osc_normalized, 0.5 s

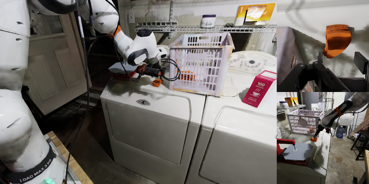R 720 6 64, 50 11 -86, -21 98 1, 59. Camera 44 -455 449, 62 58 -52, 67 -75 -4

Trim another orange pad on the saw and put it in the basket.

[0.000, -0.001, -0.001, 0.000, 0.000, 0.000, -0.35]
